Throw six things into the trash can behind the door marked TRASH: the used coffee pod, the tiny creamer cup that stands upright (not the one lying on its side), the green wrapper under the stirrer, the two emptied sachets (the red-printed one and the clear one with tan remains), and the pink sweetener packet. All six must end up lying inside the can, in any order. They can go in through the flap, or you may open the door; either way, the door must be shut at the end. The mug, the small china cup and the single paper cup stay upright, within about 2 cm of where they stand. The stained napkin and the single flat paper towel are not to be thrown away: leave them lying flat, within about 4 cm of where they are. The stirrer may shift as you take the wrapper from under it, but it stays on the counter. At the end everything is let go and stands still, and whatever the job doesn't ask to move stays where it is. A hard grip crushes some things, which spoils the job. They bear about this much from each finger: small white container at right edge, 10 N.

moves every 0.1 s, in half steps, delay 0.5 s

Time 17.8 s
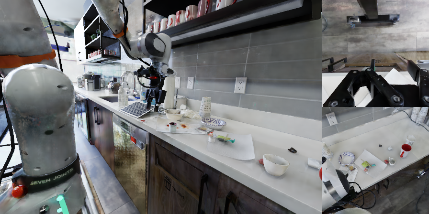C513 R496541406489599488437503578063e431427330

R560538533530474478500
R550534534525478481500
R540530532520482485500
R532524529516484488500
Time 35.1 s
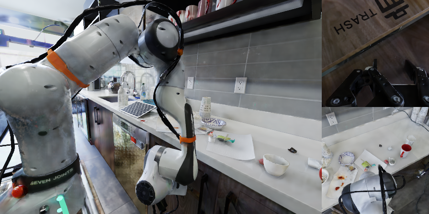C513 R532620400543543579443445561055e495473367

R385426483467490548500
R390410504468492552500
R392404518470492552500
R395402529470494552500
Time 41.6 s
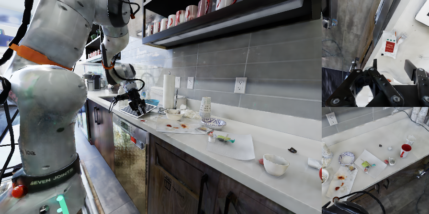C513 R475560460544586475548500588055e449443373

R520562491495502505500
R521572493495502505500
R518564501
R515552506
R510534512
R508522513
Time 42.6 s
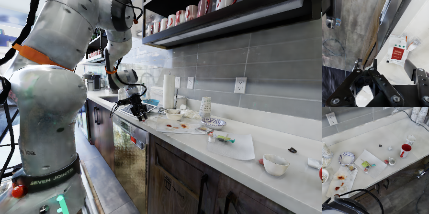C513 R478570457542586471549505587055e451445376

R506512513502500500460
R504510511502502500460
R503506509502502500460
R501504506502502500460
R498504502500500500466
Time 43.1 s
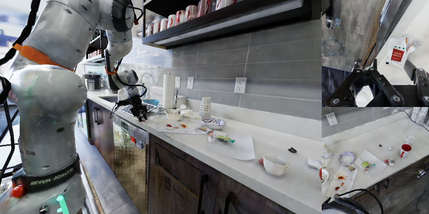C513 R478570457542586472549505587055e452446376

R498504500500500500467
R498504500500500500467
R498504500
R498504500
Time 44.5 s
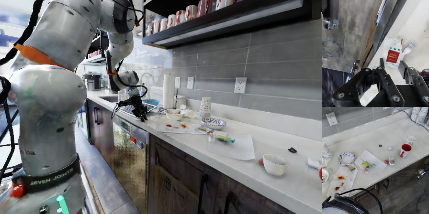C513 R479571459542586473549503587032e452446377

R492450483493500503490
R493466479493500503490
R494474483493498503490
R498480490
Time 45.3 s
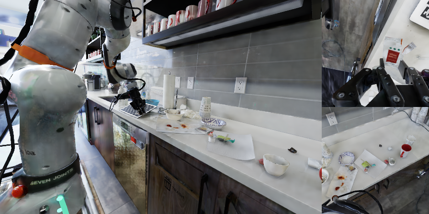C513 R475559462542587473550503587032e450444374

R500506498
R502504498
R502504498
hold
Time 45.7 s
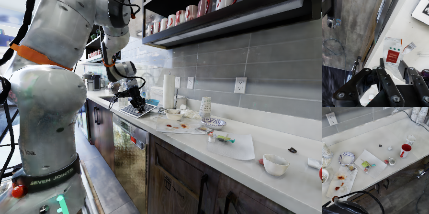C513 R475557461542587472549504587032e449443373

hold
hold
hold
hold
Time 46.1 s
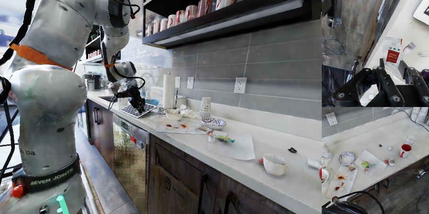C513 R475557461542586472549505587032e449443374

R503498480508492501490
R506494458512484502490
R511490429518474503490
R518482406520466503490
R519478402518468503490
R520478392518466501490
R517482389518464501490
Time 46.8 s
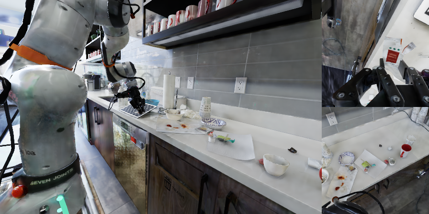C513 R475558460542587475547503588032e448441370

R514488391516466500490
R517494387512464498490
R517498387510464498490
R518502390511462496490
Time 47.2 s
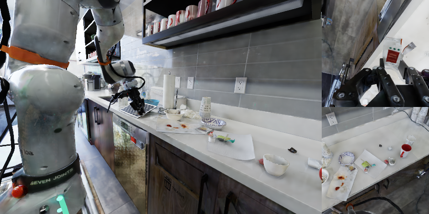C513 R477557450542590489534496594032e442434357

R516500418507472495490
R520508420503472490490
R524516423498470486490
R528528417494466485490
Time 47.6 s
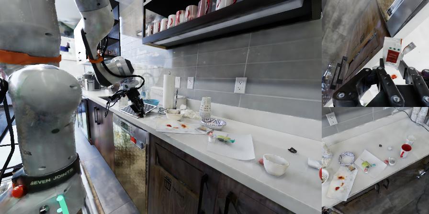C513 R479557436542591503517489598032e433429342

R526526433496472487490
R527536439488476484490
R533546444483476479490
R529550452481480479490
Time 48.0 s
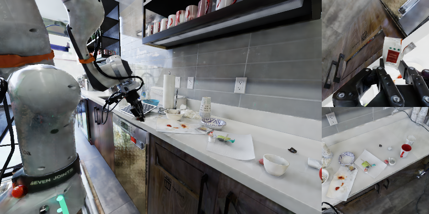C513 R481558424543590511504486599032e426428332

R529564458479482479490
R530576462479484479490
R534582465477484478490
R538586473481484481490
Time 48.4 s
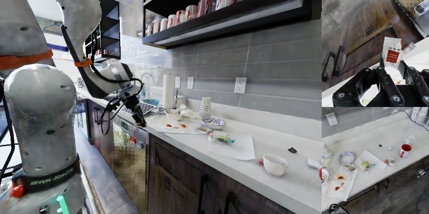C513 R485563413548587512491492599032e424428331

R543588484484484484490
R544592490488482486490
R534576501493486491490
R534580503497486493490
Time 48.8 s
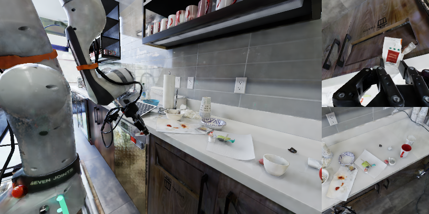C513 R489572404558581506482505598032e428428337

R540582504499484494490
R547590499499482494490
R538580502500486498490
R540586502502486500490
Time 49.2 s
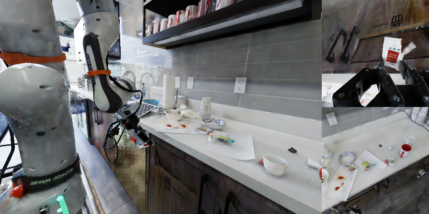C513 R495582397565576504475517595032e441430345

R544588505506484501490
R552594504508482501490
R542580504508486503490
R545584511508488501490
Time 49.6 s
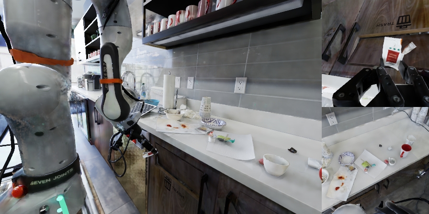C513 R501591394569572507468522592032e454434352

R549584522509486497490
R558590529511482496490e623594504
R545578527510486499490e608584492
R548574542510492498490
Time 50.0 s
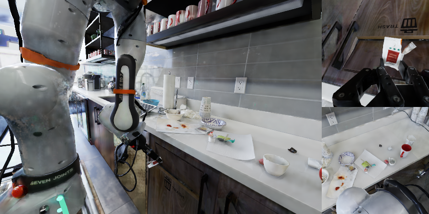C513 R507601391569571513461522589032e468441356

R554564561511494494490
R555554579512492490490
R555548593510492485490e569586510
R554544599511492481490e564590516
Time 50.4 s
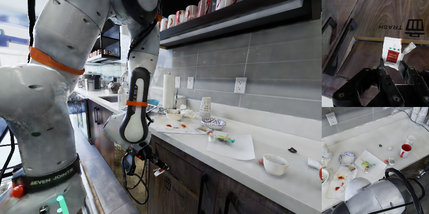C513 R514609391570568519455523586032e479449358

R541538589511494483490
R539538591513494482490
R544538596513494478490
R539530591513494480490
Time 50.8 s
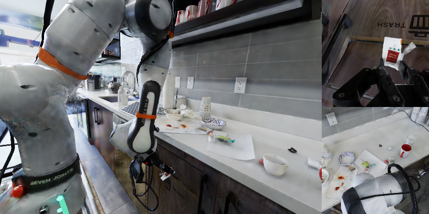C513 R523615396574564522455523587032e489458359

R542530599514494476490
R544526600514494474490
R550522600514494472490
R542516587513494478490
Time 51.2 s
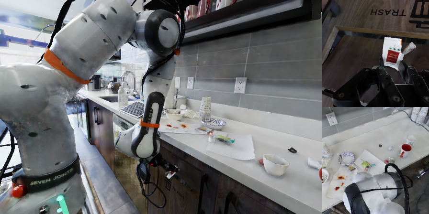C513 R529619404580555524457525587032e494467362

R540512583513494480490
R539504579513494480490
R539500577513492480490
R538498572513492482490
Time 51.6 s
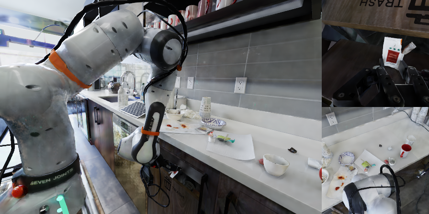C513 R533623412585546525460526588032e497477367

R534496570513492484490
R531494565512494486490e492532527
R529492565512494486490e490530529
R529490565513494484490
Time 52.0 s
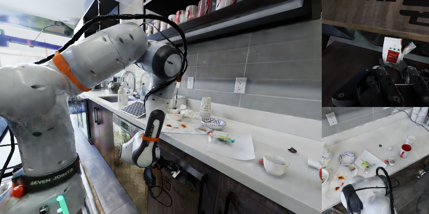C513 R536625417588539526462527588032e498484371

R525490562514496486490
R522490556514496488521
R519488549513498492521
R518486545513498492521
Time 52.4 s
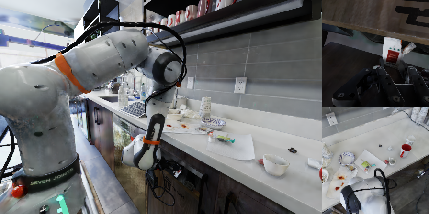C513 R539627420589535527462528588032e497488373

R514484543513496494514
R512484542513496494505
R510484542513496496500
R508486540511496496500
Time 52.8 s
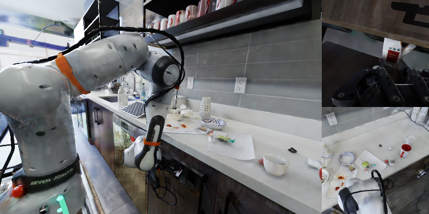C513 R540628422590532528462529588039e496490376

R503490531509496497500
R501494520505496497500
R500496512
R499496506
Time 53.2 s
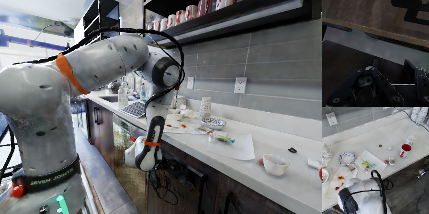C513 R542627424591530529463528588053e496491376

R500496502
R500496500
R500496500
R500496500
